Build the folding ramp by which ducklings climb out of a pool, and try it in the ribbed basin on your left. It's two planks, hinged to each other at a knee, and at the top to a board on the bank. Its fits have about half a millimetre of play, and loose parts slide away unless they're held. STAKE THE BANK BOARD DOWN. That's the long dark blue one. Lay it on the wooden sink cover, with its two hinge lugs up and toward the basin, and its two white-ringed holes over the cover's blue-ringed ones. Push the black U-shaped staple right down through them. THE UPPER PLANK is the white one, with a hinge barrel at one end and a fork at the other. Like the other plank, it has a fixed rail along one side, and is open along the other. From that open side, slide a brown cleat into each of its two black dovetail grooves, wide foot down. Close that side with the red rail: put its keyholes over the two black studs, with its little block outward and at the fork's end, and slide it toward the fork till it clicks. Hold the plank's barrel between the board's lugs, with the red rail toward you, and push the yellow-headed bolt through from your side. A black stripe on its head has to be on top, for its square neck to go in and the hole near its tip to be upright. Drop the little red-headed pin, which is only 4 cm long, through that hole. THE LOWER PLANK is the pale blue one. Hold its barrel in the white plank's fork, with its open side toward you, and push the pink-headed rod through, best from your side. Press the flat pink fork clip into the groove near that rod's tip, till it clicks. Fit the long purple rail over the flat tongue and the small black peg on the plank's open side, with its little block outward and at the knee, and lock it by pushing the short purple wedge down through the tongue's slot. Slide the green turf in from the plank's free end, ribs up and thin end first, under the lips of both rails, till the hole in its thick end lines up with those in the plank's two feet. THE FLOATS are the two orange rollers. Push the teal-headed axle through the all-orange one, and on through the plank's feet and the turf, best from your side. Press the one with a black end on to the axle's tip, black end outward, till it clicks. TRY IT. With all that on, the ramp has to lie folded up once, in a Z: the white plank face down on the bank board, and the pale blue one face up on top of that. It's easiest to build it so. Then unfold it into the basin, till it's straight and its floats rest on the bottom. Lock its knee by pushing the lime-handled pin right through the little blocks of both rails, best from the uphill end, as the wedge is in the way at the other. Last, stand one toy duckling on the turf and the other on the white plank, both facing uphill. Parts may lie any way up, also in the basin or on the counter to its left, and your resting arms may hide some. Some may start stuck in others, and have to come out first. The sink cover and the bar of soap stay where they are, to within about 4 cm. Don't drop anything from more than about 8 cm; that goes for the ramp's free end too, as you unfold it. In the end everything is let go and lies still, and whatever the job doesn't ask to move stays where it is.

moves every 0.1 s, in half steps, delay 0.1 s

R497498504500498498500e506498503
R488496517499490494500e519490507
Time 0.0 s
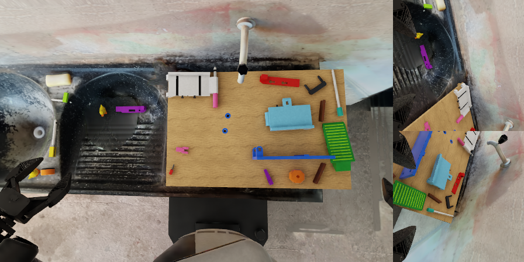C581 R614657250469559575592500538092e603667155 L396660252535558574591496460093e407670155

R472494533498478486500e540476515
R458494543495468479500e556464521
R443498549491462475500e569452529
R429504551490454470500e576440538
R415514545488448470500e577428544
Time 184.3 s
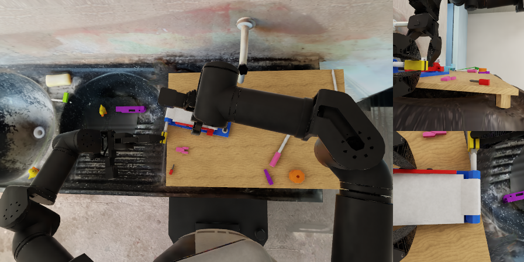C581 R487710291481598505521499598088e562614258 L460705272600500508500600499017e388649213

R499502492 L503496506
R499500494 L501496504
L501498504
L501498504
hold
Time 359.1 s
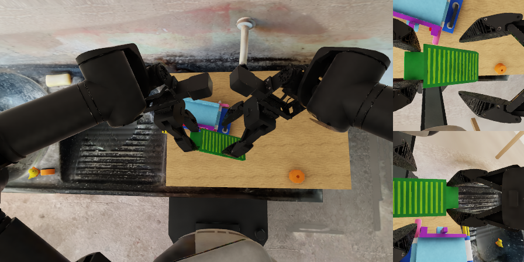C581 R507667266437570465502546589086e598576238 L491670265538581456497453412046e413581244

R506502501
R504502501
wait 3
R506500503e506508501
R522496513500494502500e524530501
R543494528499492504500e542556502
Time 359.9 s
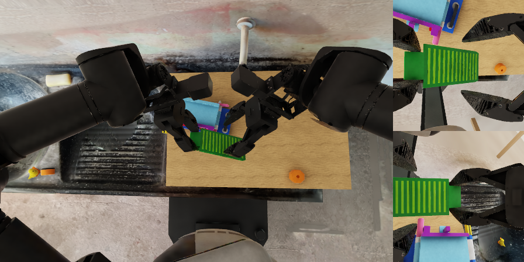C581 R509667266439570464501546589086e600578238 L491670265538581456497453412046e413581244

R565496545e553572495
R580498553502504502500e556572487
R580502553500508502500e548562484
R556502536498508502500e530542488
R522502515e513518494
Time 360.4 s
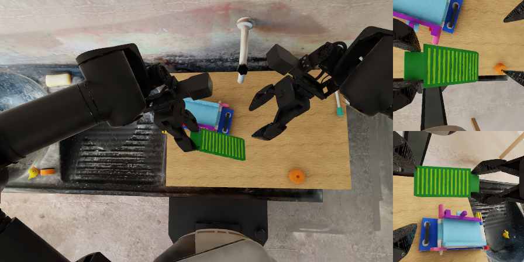C581 R529667278438570465502546589086e611592236 L491670265538581456497453412046e413581244

hold
hold
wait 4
L499500506500500498490e496502499
L495500520503498490490e484510496
L487500539506496483490e465520489
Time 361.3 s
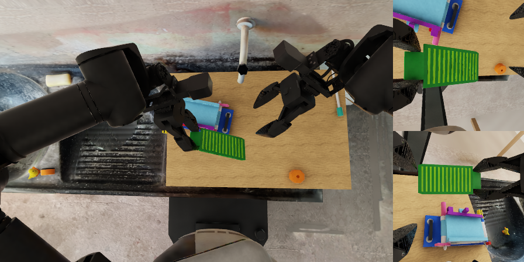C581 R529667278438570465502547588086e612594235 L491670266539581456497454411046e412582243

L473502555509494475490e450530483
L461504564512494471490e439540476
L441508565512494469490e432548467
L424514559514494470490e429552458
L405522548518492472490e426554448
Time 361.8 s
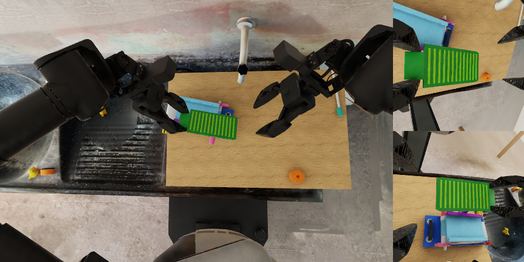C581 R529667278438570465502547588086e612594235 L482670280559574466489466407046e399591237

L393530530518494474490e429554440
L384536511517498480490e436554437
L382544493514498484490e444552434
L392544478514498488490e452548433
L401546467511500491490e462540438
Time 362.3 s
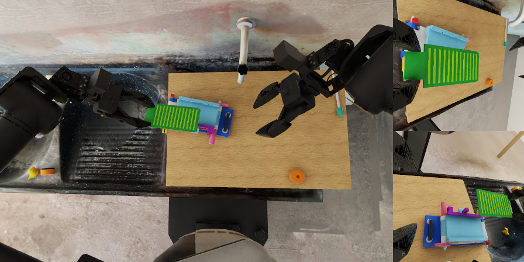C581 R529667278438570465502547588086e612594235 L455678284572566479485485402046e383603222

L418538463507502493490e473532448
L438532466504502497490e481524459
L465520477e487514474
L487508490e495506489
hold
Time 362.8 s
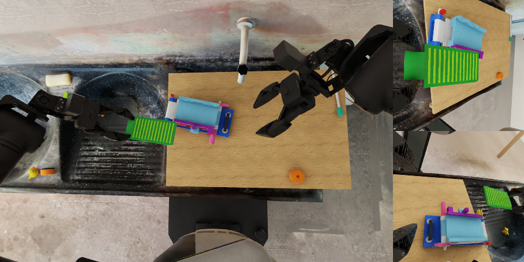C581 R529667278438570465502547588086e612594235 L439686277575564481483490402046e377610212

hold
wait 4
L495500505e502502502
L487506521504500503490e506502515
L478514542505500507490e514502532
L474520557505502509490e524508550
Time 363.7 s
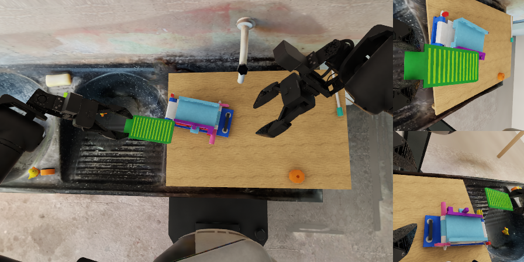C581 R529667278438570465502547588086e612594235 L437687280574565482483492402046e378611214

L477524568505504507490e532516561
L483530570507504507490e540524566
L491536569507504507490e544532564
L500538563505504505490e547542559
L507538553506504501490e548546553
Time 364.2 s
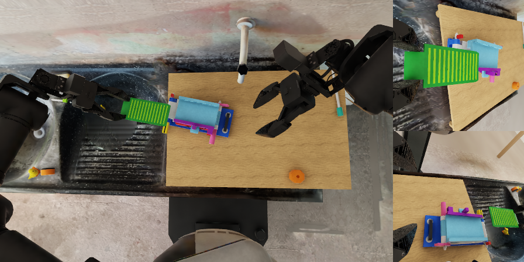C581 R529667278438570465502547588086e612594235 L432694296569570484480496402046e386616228

L513538540e543544542
L512532528e535536529
L510520515502500498490e522524517
L505508507e509510507
L502502502
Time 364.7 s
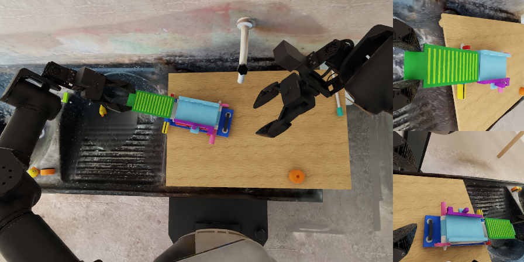C581 R529667278438570465502547588086e612594235 L433700304569571485479500402046e394624236

hold
L504500503
L504500503
L504502501
hold
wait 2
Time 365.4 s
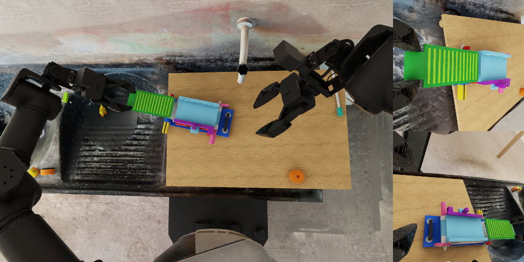C581 R529667278438570465502547588086e612594235 L434701304569571485479500402046e394624236

hold
L502500500
L504498499
L506498499
L502500498
L498500498
L498500498
L500500500
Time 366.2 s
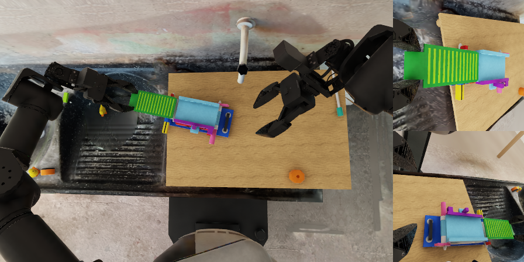C581 R529667278438570465502547588086e612594235 L436700303569570485478500402046e394624236

L500500498
L500500498
L500500498
hold
L498500498
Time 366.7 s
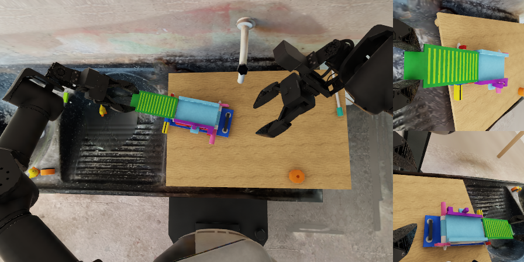C581 R529667278438570465502547588086e612594235 L437700303569570485478500402046e393623235

L498500500
L500500498
L502500498
hold
L500500500
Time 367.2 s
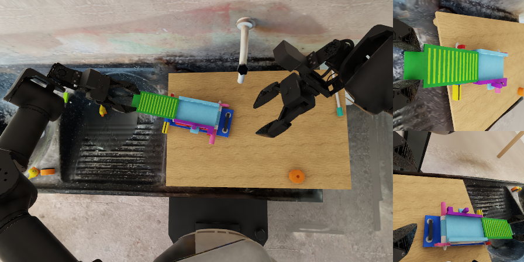C581 R529667278438570465502547588086e612594235 L438700303569570485478500402046e393623235

hold
L500500500
L500500500
L500500498
L500500498
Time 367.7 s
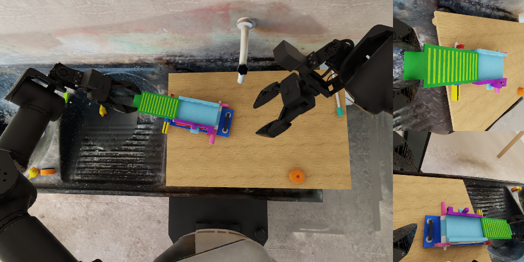C581 R529667278438570465502547588086e612594235 L439701303569570485478500402046e393623235

L502500500
hold
hold
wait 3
L510500497
L523500495
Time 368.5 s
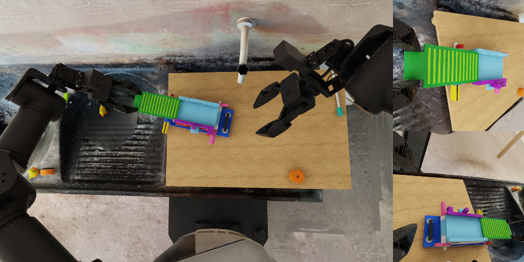C581 R529667278438570465502547588086e612594235 L440701302569571485479500402046e392622234

L529498492
L527498491
L527498491
L527498491
L517498494
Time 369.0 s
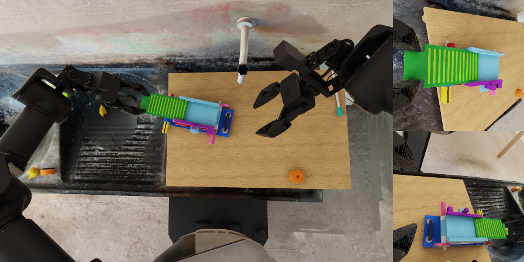C581 R529667278438570465502547588086e612594235 L447701301569571485479500402046e391620234

L517500496
L521500495
L529498492
L527498491502502500490
L525500493
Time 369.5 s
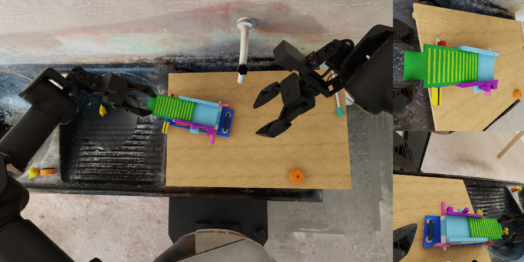C581 R529667278438570465502547588086e612594235 L453701299569571485479500402046e391619233

L521500493
L519500494
L517500494
L515500496
L515500494
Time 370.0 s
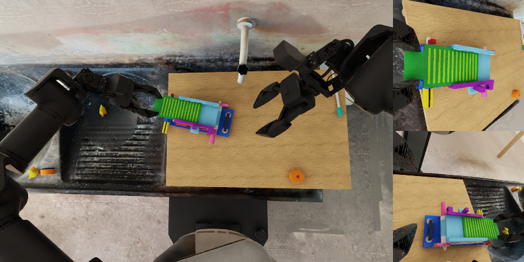C581 R529667278438570465502547588086e612594235 L458701298569571485479501402046e391618234

L515500496
L515500496
L513500496
L513498496
L510500497
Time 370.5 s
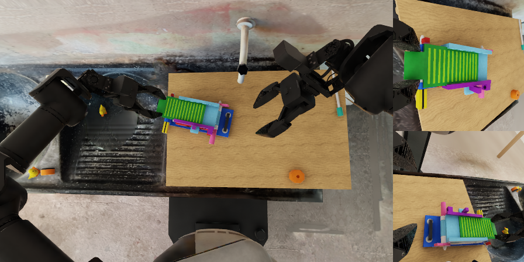C581 R529667278438570465502547588086e612594235 L461701298569571485479501402046e391618234

L510500497
L508500497
L508500497
L508500497
L508500497
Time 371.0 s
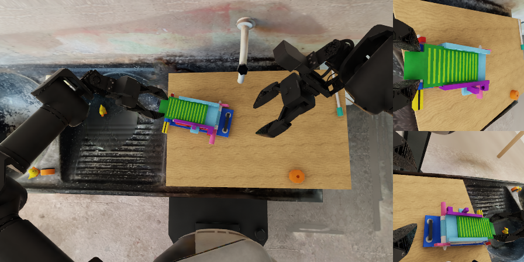C581 R529667278438570465502547588086e612594235 L462701297569571485479501402046e391617234

L506500497
L506500499
L506500499
L506500499
L506498497
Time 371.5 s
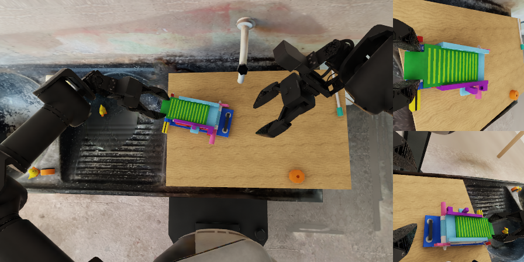C581 R529667278438570465502547588086e612594235 L464701297569571485479501402046e391617234

L506498497
L506500497
L506500499
L506500499
L506500499
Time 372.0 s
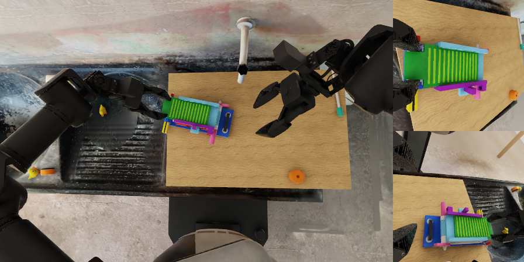C581 R529667278438570465502547588086e612594235 L465701297569571485478501402046e391617234

L504498499
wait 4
L504500499
L508500497
L510500497
L508500497
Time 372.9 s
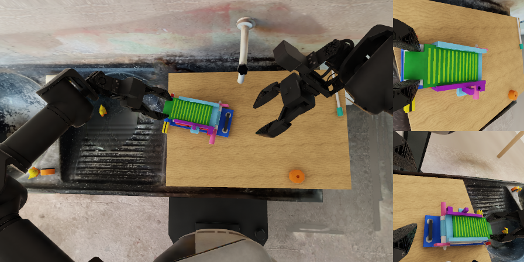C581 R529667278438570465502547588086e612594235 L466701296569571485478501402046e392617234

L508500497
L508498499
L508498499
L506500499
L506500499
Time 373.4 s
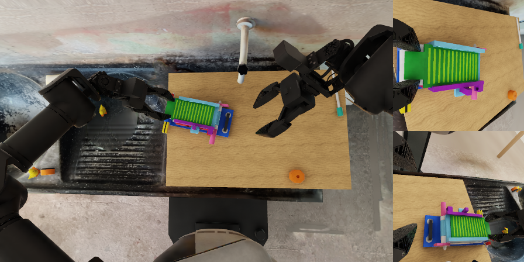C581 R529667278438570465502547588086e612594235 L468700296569571485478500402046e392617235

L506500499
L506500499
L506498499
L506498499
L506498499502498500490
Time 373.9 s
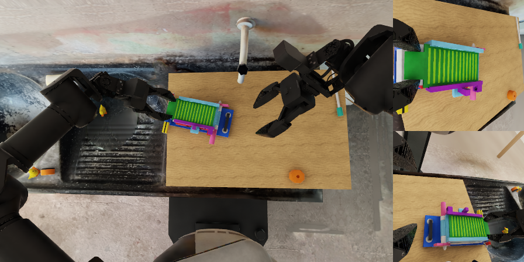C581 R529667278438570465502547588086e612594235 L469700296569571485478500402046e392617235

L506500499
L504500499
hold
hold
hold
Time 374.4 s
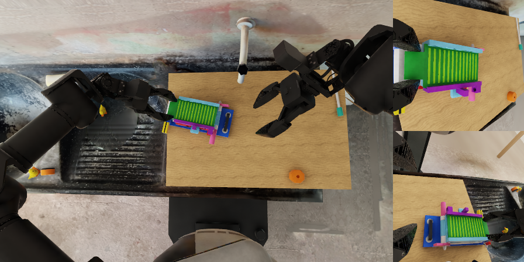C581 R529667278438570465502547588086e612594235 L470700296569571486479501402046e392616235

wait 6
L502498498500500500514
L504498499500500498509
L502500500500500498507
L496502501
hold
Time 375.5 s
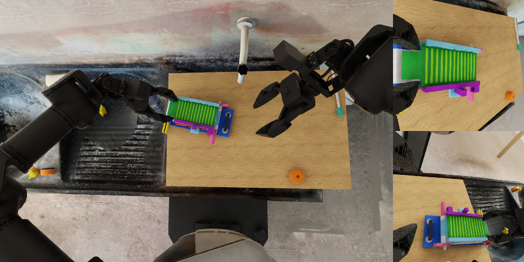C581 R529667278438570465502547588086e612594235 L471700295569571486479501402054e391616234

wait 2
L483478504
L467456508
L468426510
L479412507
L493440505
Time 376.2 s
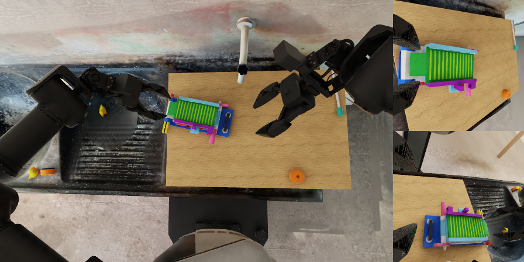C581 R529667278438570465502547588086e612594235 L465688296569571486479500402054e389613232

L499480504
hold
hold
R501504504504500499500e500498498
R510514519513498494500e498494500
R519522541526494489500e496488499
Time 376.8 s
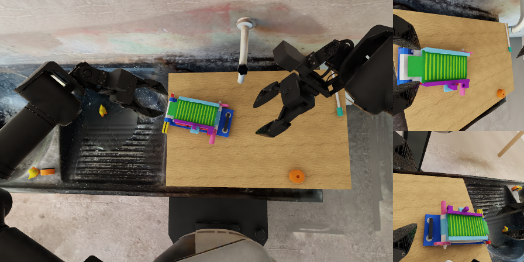C581 R530668280439572467503543590086e612593235 L465685297569571486479502402054e388611230

R526528562536490485500e494484499
R534530577547488480500e492480499
R541524590553484479500e492474497
R542514598557478477500e490470497
R539502602562472476500e488468496
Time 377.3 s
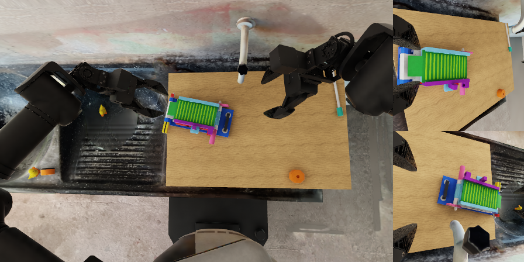C581 R538675299454588493496505600086e611589235 L465685297569571486479501402054e388611230

R536488597564466476500e491466493
R527478584562462476500e489464491
R519472569556458475500e489462491
R512470550550452476500e487462488
R508472531545450478500e490464487
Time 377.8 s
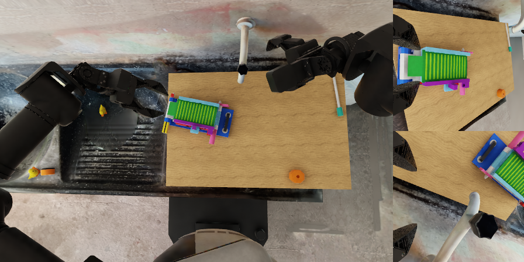C581 R544669323468588534453454576086e608580233 L465685297569571486479501402054e388611230

R511480511537452479500e492464483
R509488491527452479500e492466485
R513496478521456479500e492468485
R518500472515460482500e492472483
R519506466508466485500e494476485
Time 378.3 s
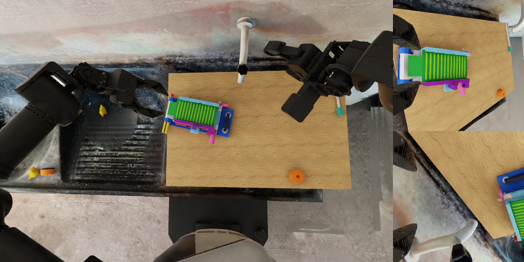C581 R546667322466584542423450539086e606572229 L465685297569571486479501402054e388611230

R524506471506474487500e496480487
R518506474504480488500e495484489
R510504483501490494500e497490496
R503500492e498496498
hold
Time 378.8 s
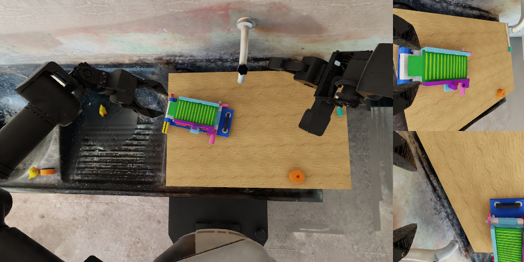C581 R550668316466586539413456522086e605569227 L465685297569571486479501402054e388611230

hold
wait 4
R504506503500498498500e497502504
R515518506501492496500e492506513
R531536510499486494500e487512522
R551556511498480488500e483522534
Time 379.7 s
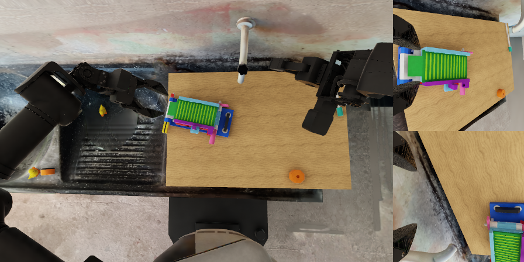C581 R552671316466587537411458516086e603570230 L465685297569571486479501402054e388611230

R568574505494476485500e478528542
R586588491488474482500e474536547
R606592478481474477500e471542549
R620590461475476475500e469548550
R629580452471480474500e470552546
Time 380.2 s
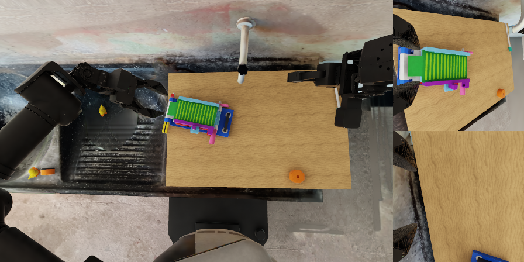C581 R572689313473594520404473498086e598577239 L465685297569571486479501402054e388611230

R635566443467484472500e470556544
R628546446469490472500e471554539
R611528450471494476500e474550531
R594516458477498479500e478544525
R568508471484502484500e484534518
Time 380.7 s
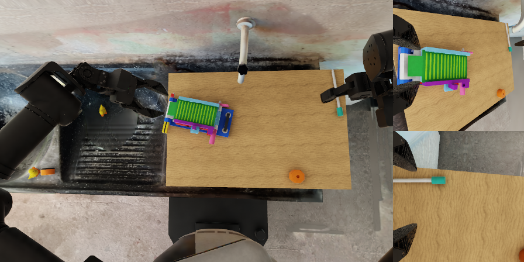C581 R606701298497599489401496491086e591589248 L465685297569571486479501402054e388611230

R539504481489502491500e491522511
R515502494497500496500e495510505
hold
hold
hold
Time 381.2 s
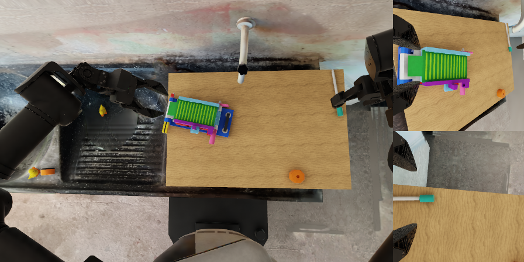C581 R611701295501599484400500492086e589593250 L465685297569571486479501402054e388611230

R497502504
hold
hold
hold
hold
R500500500500500500460
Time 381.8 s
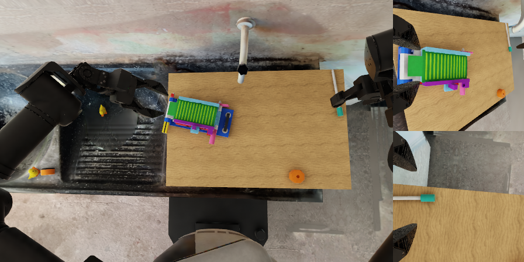C581 R611701296501599485400500491086e589593250 L465685297569571486479501402054e388611230

R500500500500500500460
R500500500500500500460
R500500500500500500470
R500500500500500500483
R500500500500500500491
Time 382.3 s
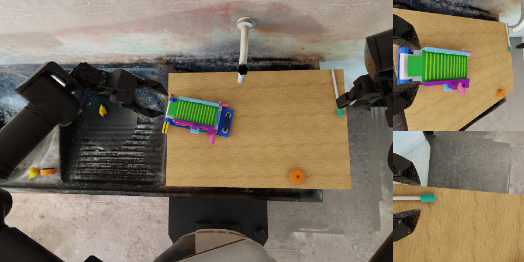C581 R611701296501599485400500491035e589593250 L465685297569571486479501402054e388611230

hold
hold
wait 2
R501512494
R499522490
R500526484
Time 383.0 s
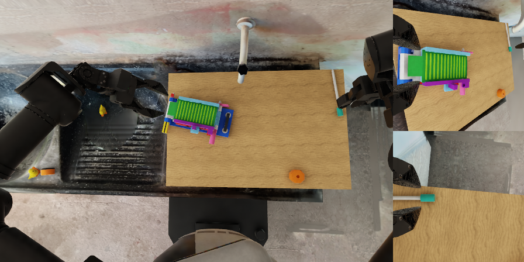C581 R611703295502599485400500491032e589593250 L465685297569571486479501402054e388611230

R500528486
R500528488
R500530488
R499522492498502502500
R499518494
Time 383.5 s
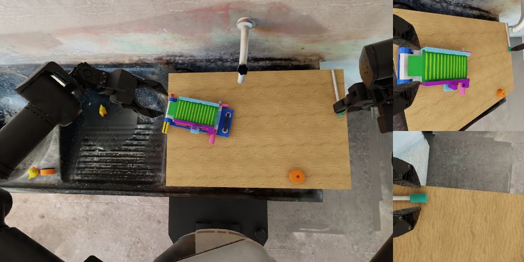C581 R611710293501599485400500492032e591595250 L465685297569571486479501402054e388611230

R501520494
R501514494
R498506498
R500502500500500500467
R500502500500500500467
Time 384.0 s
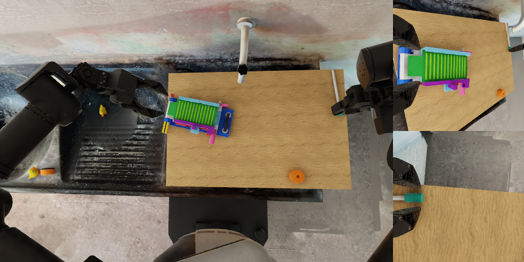C581 R611712292501599484400500492022e591597250 L465685297569571486479501402054e388611230

R500500500500500500478
R498500500500500500485
R498500500500500500485
R500500500500500500485
R500490500
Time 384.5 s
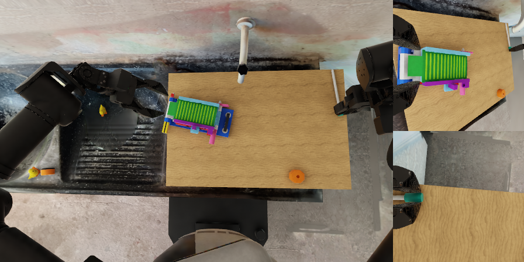C581 R611712292501599484400500492015e591596250 L465685297569571486479501402054e388611230

R500478500
R500454500
R502438498
R504430501
R504430499
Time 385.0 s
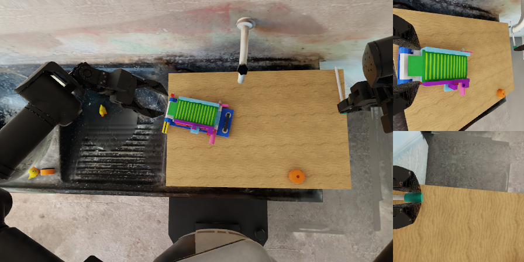C581 R610702292501599484400500491015e591591249 L465685297569571486479501402054e388611230

R504458499
R502484500
R503498494
R503498496
R503498496
R503498496
hold
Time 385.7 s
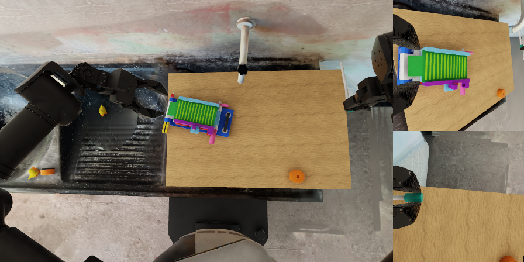C581 R611696292501599484400500492015e591586247 L465685297569571486479501402054e388611231

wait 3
L521498495e502498502
L573496481501498496500e505496507
L631492459501496490500e511496511
L659492426499498490500e512496514
L650496405499500494500e512496514
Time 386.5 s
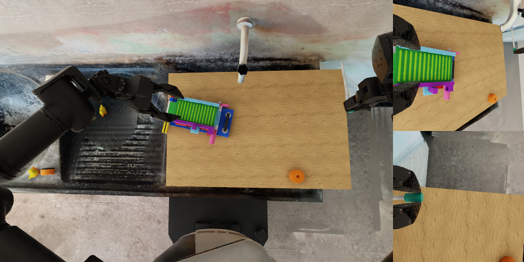C581 R611696292501599484400500492015e591586247 L486685290573567490485502401054e389610232

L618498403499502496500e511496511
L570500429e507498507
L528500467e504498503
L507498493
hold
